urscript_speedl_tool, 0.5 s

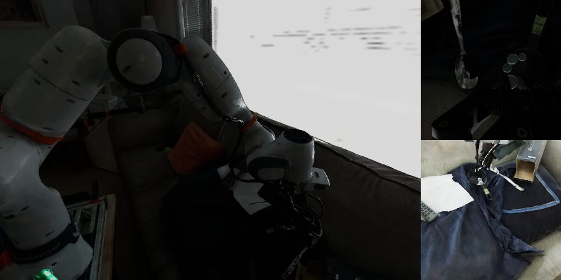R 276 560 517, 17 98 12, -59 0 81, 17. Camera 738, -1 45 90, 100 2 0

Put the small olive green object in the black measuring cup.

speedl(in_tool([-0.019, 0.037, 0.071, 0.00, 0.00, 0.00]), a=5)
rq_move(255)
